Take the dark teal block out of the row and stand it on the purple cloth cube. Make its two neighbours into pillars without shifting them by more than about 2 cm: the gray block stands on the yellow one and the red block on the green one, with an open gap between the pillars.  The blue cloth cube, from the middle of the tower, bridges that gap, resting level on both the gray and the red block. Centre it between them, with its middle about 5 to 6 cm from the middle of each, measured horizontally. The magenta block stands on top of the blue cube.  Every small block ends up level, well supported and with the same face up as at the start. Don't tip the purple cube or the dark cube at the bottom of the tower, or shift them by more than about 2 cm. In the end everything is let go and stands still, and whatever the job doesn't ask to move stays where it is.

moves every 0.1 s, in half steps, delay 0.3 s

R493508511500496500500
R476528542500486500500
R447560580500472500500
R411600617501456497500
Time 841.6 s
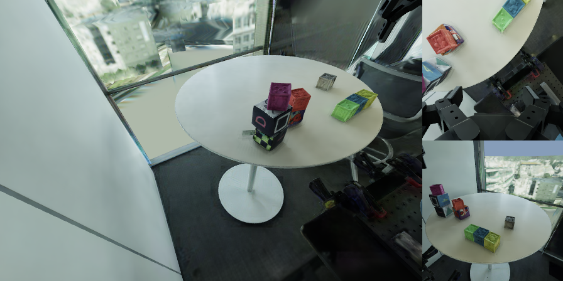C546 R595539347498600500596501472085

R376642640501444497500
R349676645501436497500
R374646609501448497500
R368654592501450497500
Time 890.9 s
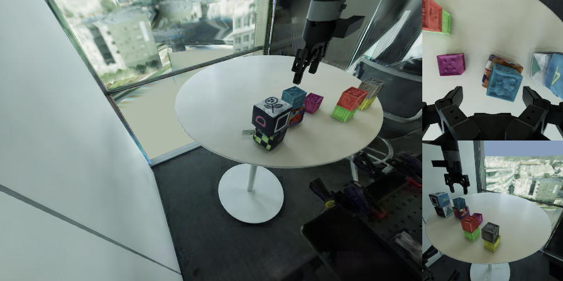C546 R558572376500600500423500437085

R396502383498508501500
R428504413498506501500
R456504442
R478504467
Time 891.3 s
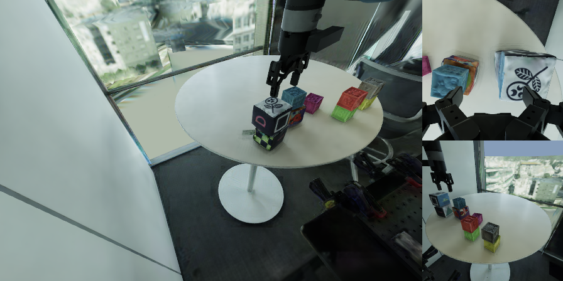C546 R540571359500600500420500440085

R489504481
R496504489
R499504494
R501504497
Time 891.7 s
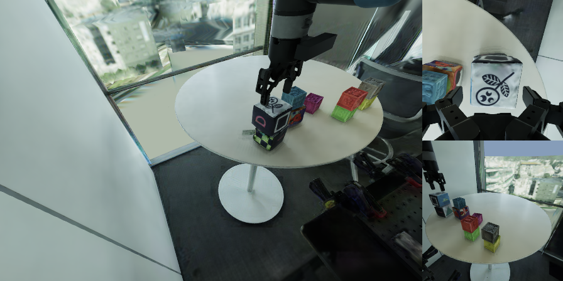C546 R535571353500600500419500442085

hold
hold
hold
hold
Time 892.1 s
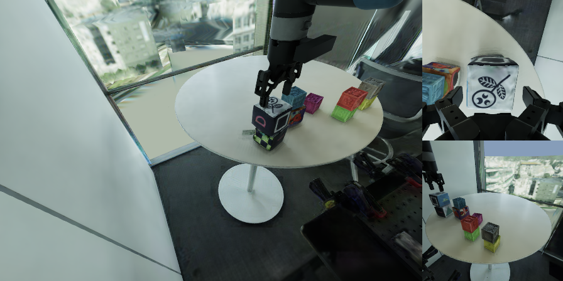C546 R534572352500600500419500442085

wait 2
R499506505500506500500
R496512509500512500500
R498520508500512500500
R497526506500510500500
R498528504499506498500
R498530501
R500530500
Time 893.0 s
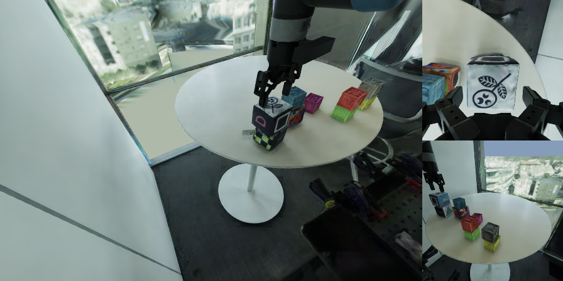C546 R534573353499600500417499445085

R500532500
R500532500
R500532500
R502530499
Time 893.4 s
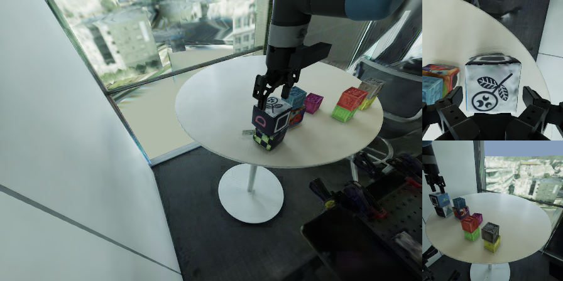C546 R534576353500600500416500446085

R501530497
R501530497
R501530497
R500528500
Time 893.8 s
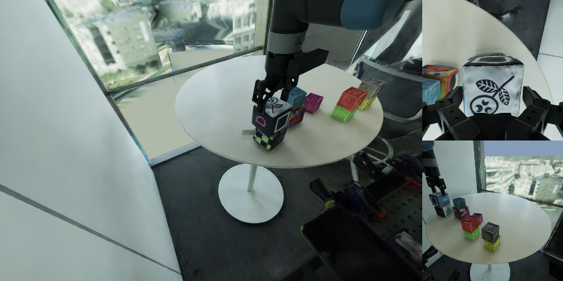C546 R534579353500600500416500446085

R500524500
R500516500500500500460
R500510500500500500460
R501504497500500500460
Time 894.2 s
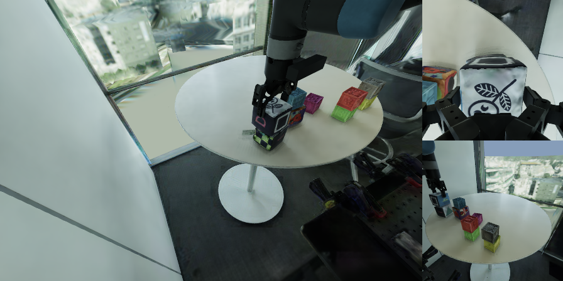C546 R534582353500600500416500446085

R501500497
R501478497499500498460
R502456499499500498460
R512420505499502498460
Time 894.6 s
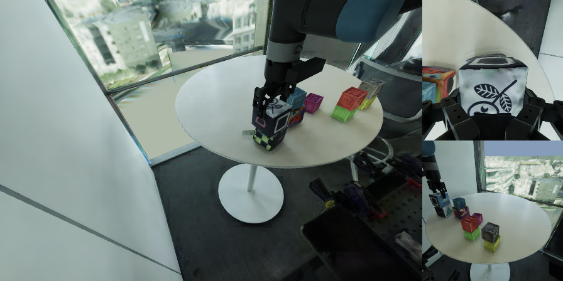C546 R534583353499600500416500446070

R524390509500502500460
R557378522
R588374534
R604388538
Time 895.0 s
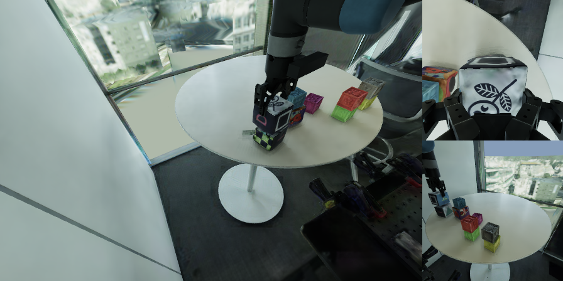C546 R535577353500600499416500446070

R611400542
R596420536
R578438530
R552458521
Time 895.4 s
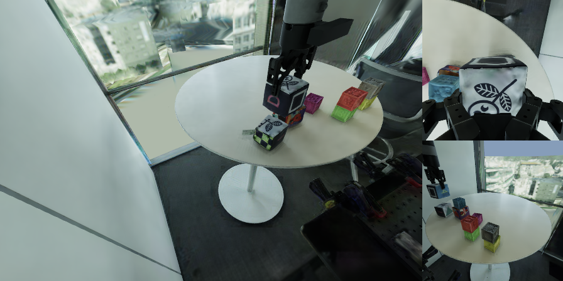C546 R545563357500600499416500446070

R531472514
R516484507
R508490505
R504492502
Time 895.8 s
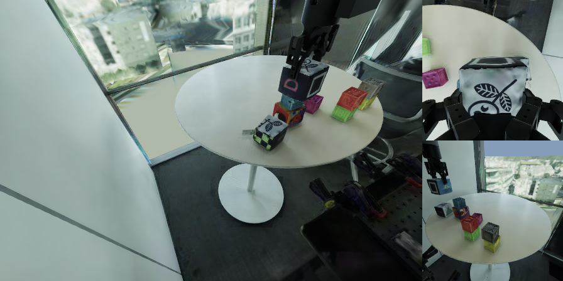C546 R554557360500600499416500446070

R501494502
R501494502
hold
hold
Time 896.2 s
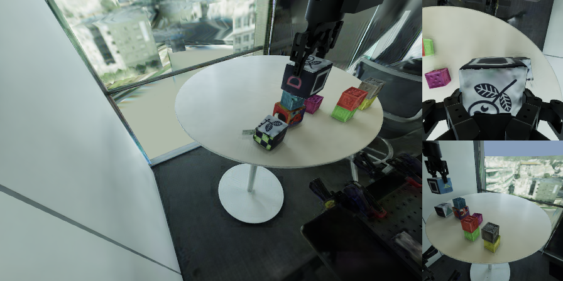C546 R555556361500600500416500446070

hold
hold
R512504509
R550514538
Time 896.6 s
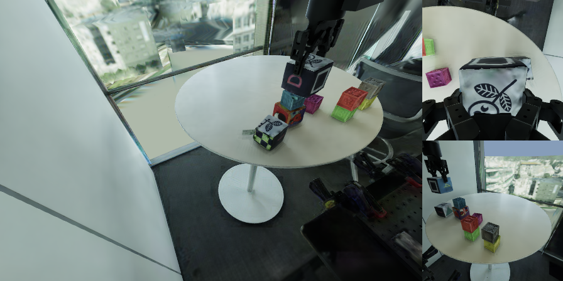C546 R555555361500600500415500447070

R604524573
R671540608500502500490
R731552628
R697544602
R731550596500504500490
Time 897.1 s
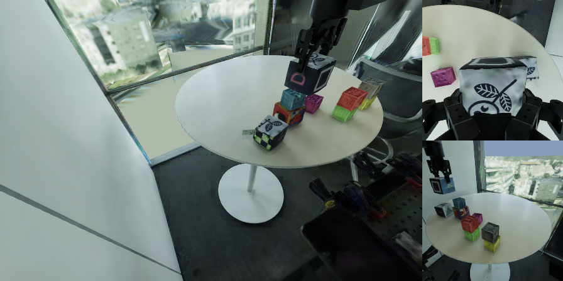C546 R562557367500600500415500447070

R748552579
R700544556
R711544543
R696542528
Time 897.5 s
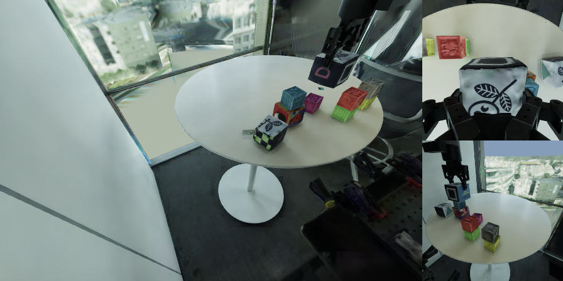C546 R589562381500600500415500448070

R663536517
R616526508
R571518502
R537512499
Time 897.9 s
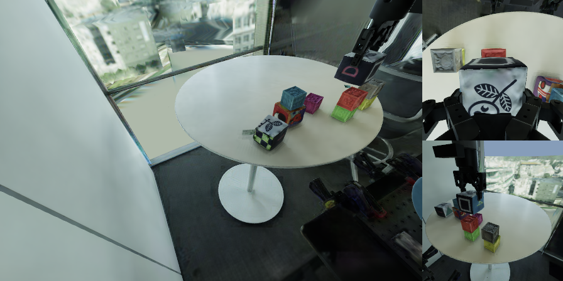C546 R614566386500600501414500448070

R517510497
R508508498
R502508496
R499506498
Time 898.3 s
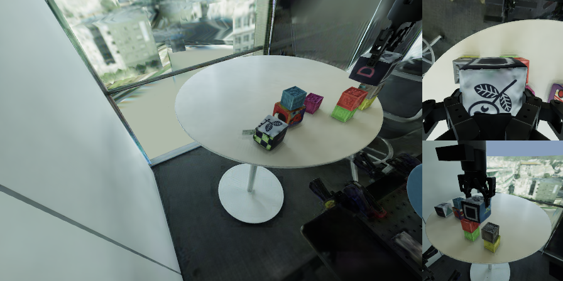C546 R623568387500600501414500448070

R497504499
hold
hold
hold
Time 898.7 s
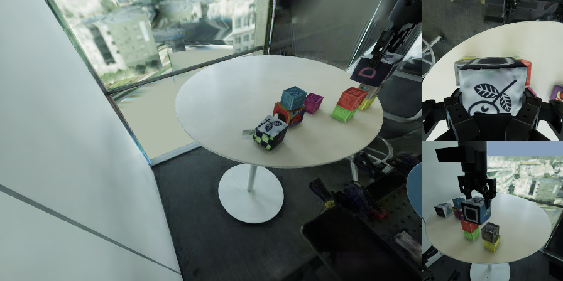C546 R624569387500600500414500448070

hold
R497508499
R497518499
R500526500
R500534500
R500532500
R500526500
R500520500
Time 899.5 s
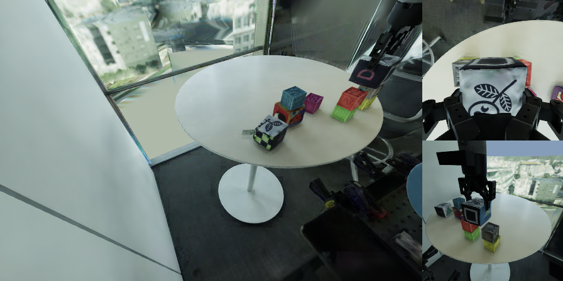C546 R623571387500600500414500448070

R500514500
R500508500500502500515
R500504500500502500515
R501502497500502500515
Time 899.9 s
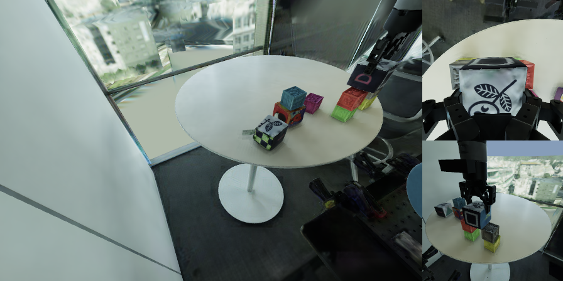C546 R623574387500600500414500448070

R501500497499500498515
R499472498499500498515
R500442500
R475408508495494496500
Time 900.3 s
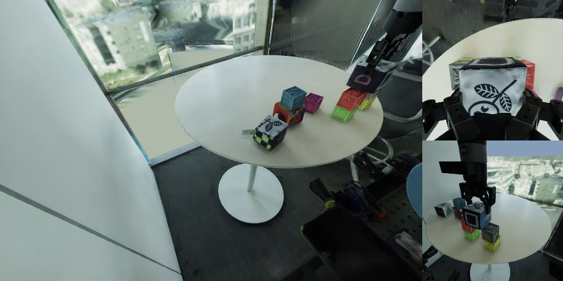C546 R623574387500600500414500449084

R452380517491490493500
R438388521490488492500
R432402522490488492500
R447432517494492494500
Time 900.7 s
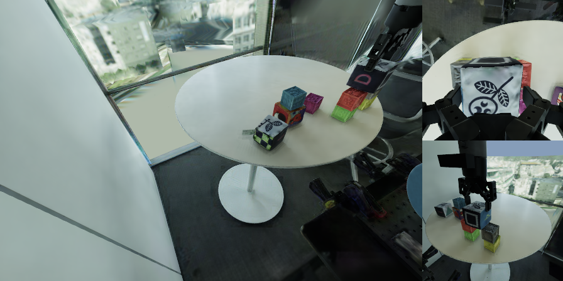C546 R622568387500600498415500448085

R465458511498494497500
R481476507
R491486505
R498490504
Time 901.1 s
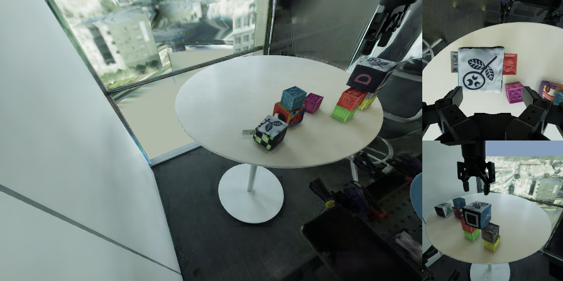C546 R614558389503600495417500444085

R499492503
R501494502
R501496502
hold
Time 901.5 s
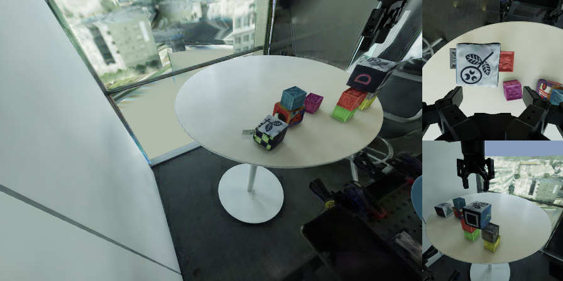C546 R613556389504600495417500444085

hold
hold
R487524510496498498500
R451582531490490494500
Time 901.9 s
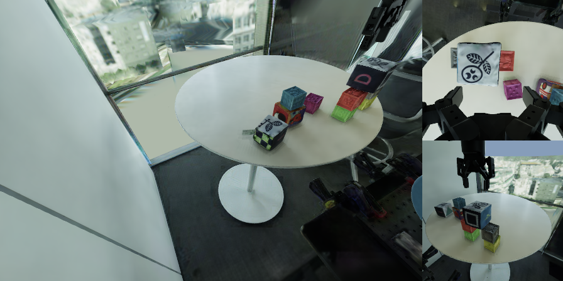C546 R613556390504600495417501444085

R401658552482482490500
R353730559476474484500
R371700546480478486500
R360716530481476483500
R383682514485480486500
R414634504488486488500
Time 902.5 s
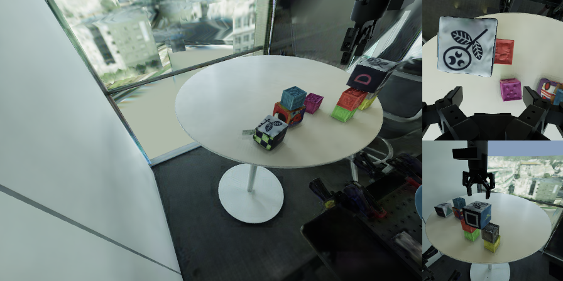C546 R601575396509599488422500437085

R444588500493490492500
R469550499495496496500
R486526499
R493512500
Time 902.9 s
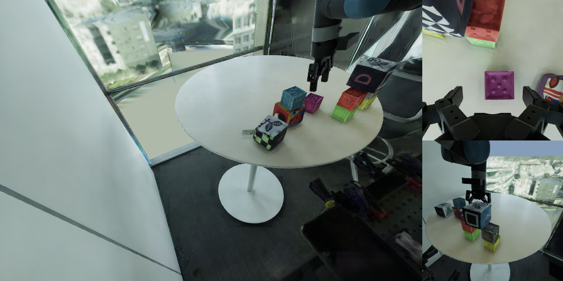C546 R588594397516597483427500432085

R496506500
hold
hold
hold
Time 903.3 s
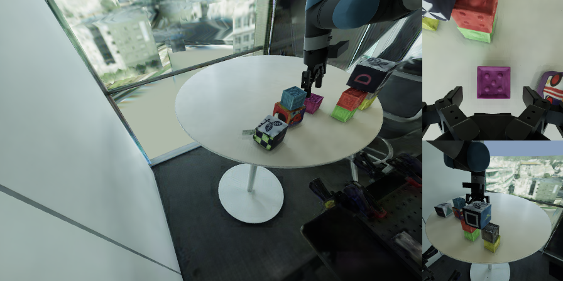C546 R587597397517597482428500431085

hold
hold
R502510499500500500487
R503520498500502500487
R504530495500502500487
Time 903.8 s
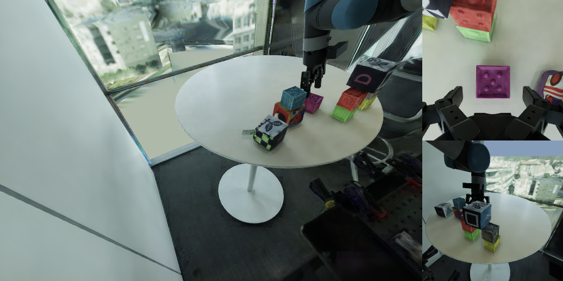C546 R586598397517597482427500431085

R507538491
R508542490500500500494
R510544489
R510544489
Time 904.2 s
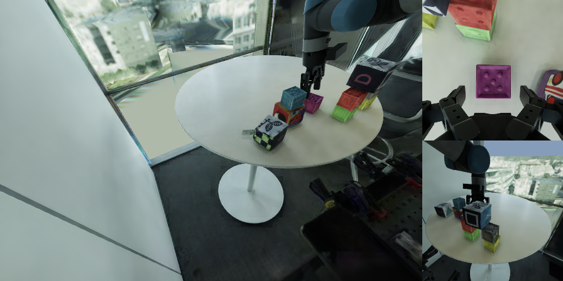C546 R586600398517597482427500431072

R512546488
R510538489
R510532489
R508522493498500501460
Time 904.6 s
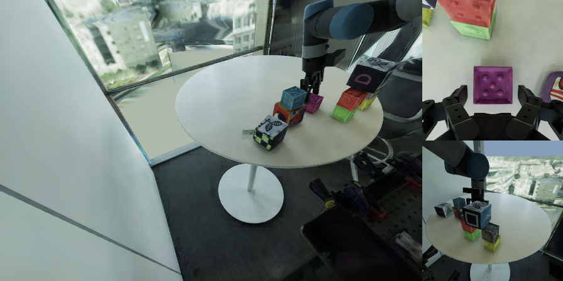C546 R587604397516597483427500431072

R505512497498500501460
R503506498498502501460
R503502498
R503480498499502498460
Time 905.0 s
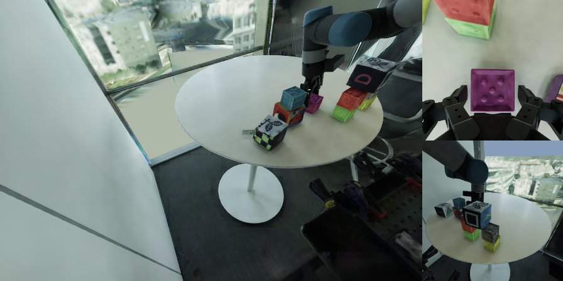C546 R587607396516597483428500431072

R503458498499500498460
R503422498499500498460
R503390498500500500460
R502362499500500500460
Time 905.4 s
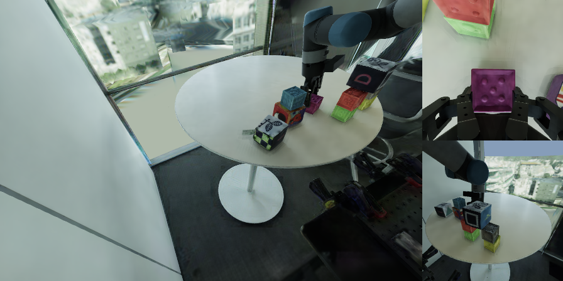C546 R587607396516597482427500431046

R502344499
R502332499
R502326499
R502322499
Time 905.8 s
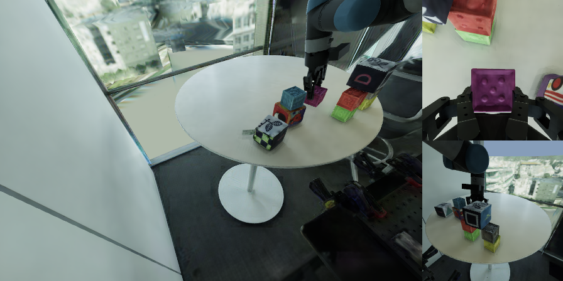C546 R588594396517597482427500431046

R501320497
R502332496
R502344496
R502372496
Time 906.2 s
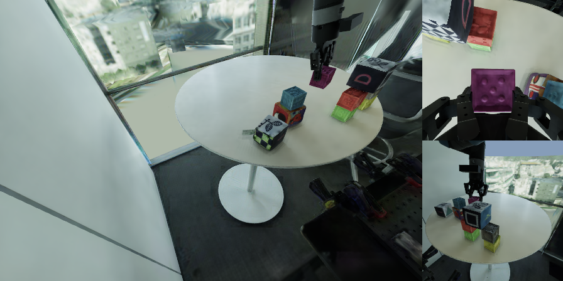C546 R588574396517597482427500431046

R502396496
R502430496
R501454497
R501474497
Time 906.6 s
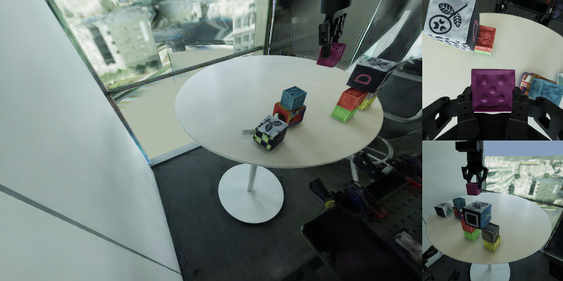C546 R588557396517597482427500431046

R502484499
R502490499
R502492499
R502494499
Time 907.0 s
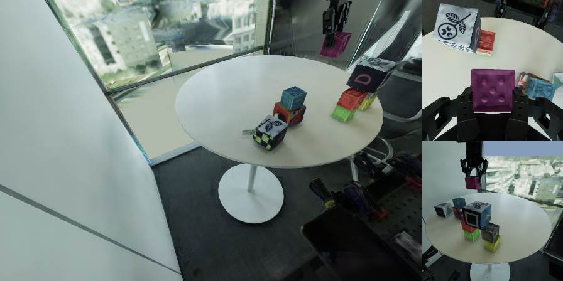C546 R588552396517597482427500431046

R502496499
hold
hold
hold
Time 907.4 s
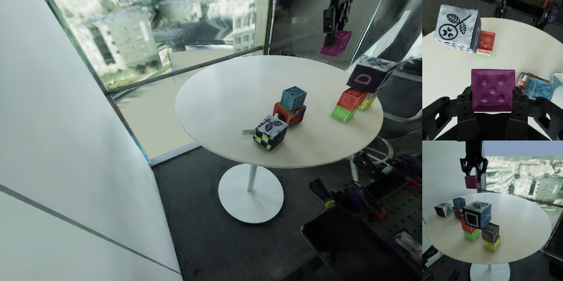C546 R588551396517597482427500431046

hold
R548504495500508500490
R647512478500524500490
R738520450500538500490
R715520452500536500490
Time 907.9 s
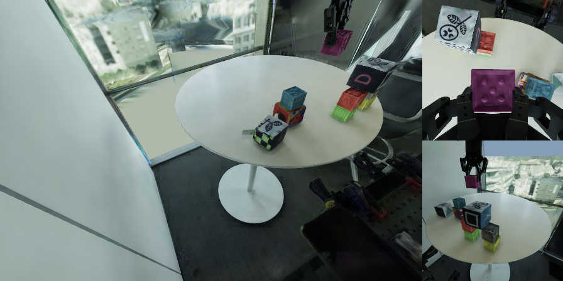C546 R588551396517597482427500431046

R703522443500534500490
R636518455500524500490
R584514469500514500490
R546510480500508500490
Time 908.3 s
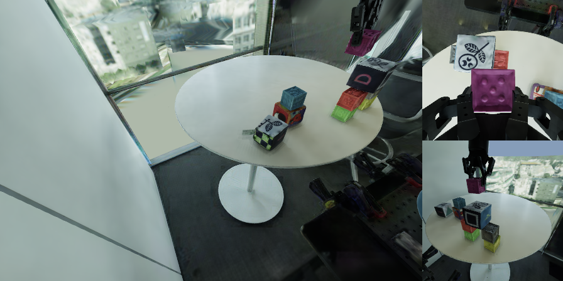C546 R612552392514597481418500442046

R522506490
R510504494
R505504497
R501504497
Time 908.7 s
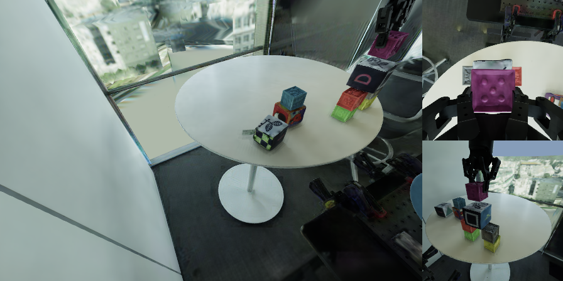C546 R622554388512597480415500447046

hold
hold
hold
hold
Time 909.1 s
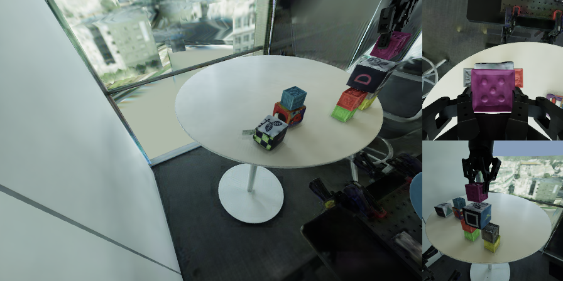C546 R623554388512597480415500448046

hold
R498510501
R498520501
R500530500
R500538500
R500536500
R500532500
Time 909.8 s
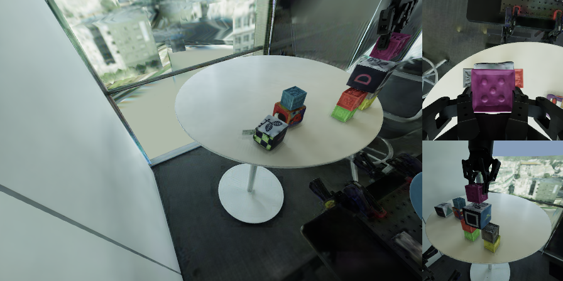C546 R623555388512597480415500448046

R500524500
R500518500
R500512500497500499526
R500508500497500499526
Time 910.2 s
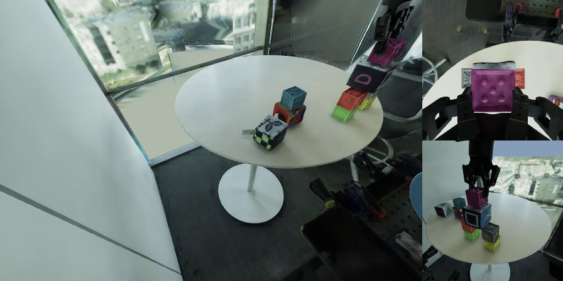C546 R623558388512597480415500448046

R500506500497500499526
R498504501498500501526
R499478503498500501526
R499452503500500500511
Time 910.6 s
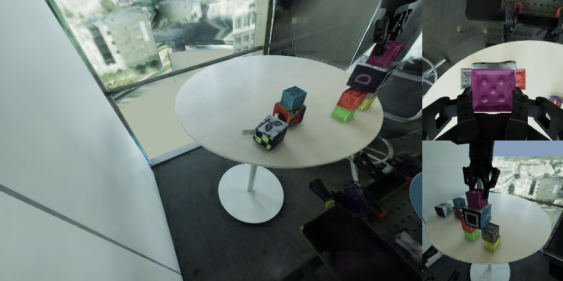C546 R623560388513597480415500448046

R499412503
R499380503
R500380500
R500388500
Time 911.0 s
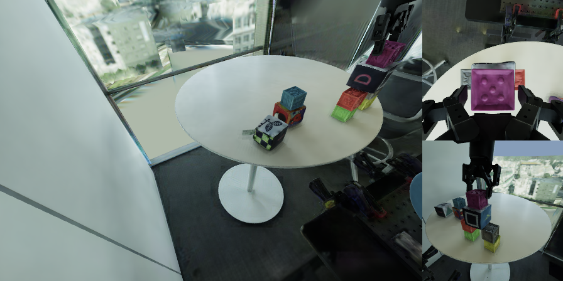C546 R623558388513597479415500448072

R500418500
R500446500
R500466500
R500480500
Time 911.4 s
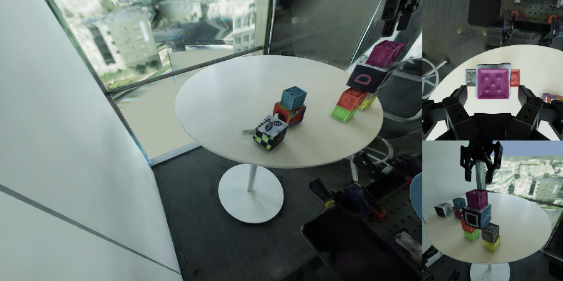C546 R623546388513597479415499448072

R500486500
R500488500
R499490498
R499494498
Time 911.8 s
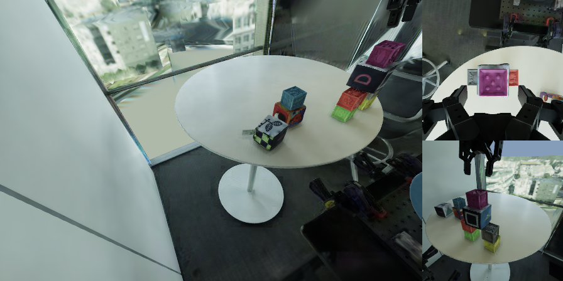C546 R623541388513597479415500448072

hold
hold
hold
hold
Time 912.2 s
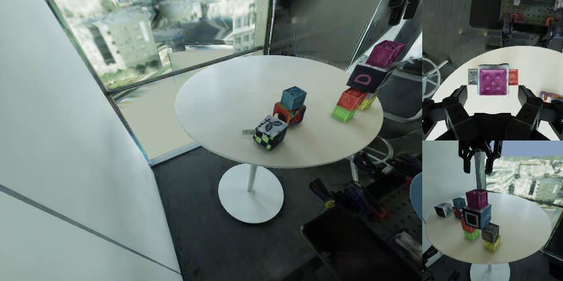C546 R623540388513597479415500448072

hold
hold
hold
hold
